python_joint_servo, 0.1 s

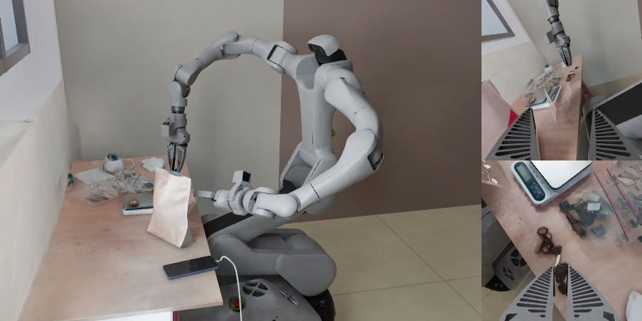R joints 39 -71 -143 -107 71 -55 23, 204 -351 64, 12 14 -98, 69 -72 -2, 23. L joints 57 74 60 -90 -33 -43 -41, 196 106 119, 22 -92 -32, -89 -5 -46, 103. Base. Camera 664 1619 834, -34 -88 -34, -93 36 0
right.servo_j([0.686, -1.242, -2.494, -1.872, 1.244, -0.952, 0.394])
right.gripper.move(0.023)
left.servo_j([0.996, 1.295, 1.050, -1.563, -0.580, -0.745, -0.710])
left.gripper.move(0.103)
base.move(0.000, 0.000, 0.000)

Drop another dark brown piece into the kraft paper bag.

right.servo_j([0.716, -1.276, -2.479, -1.920, 1.253, -0.933, 0.388])
right.gripper.move(0.019)
left.gripper.move(0.104)
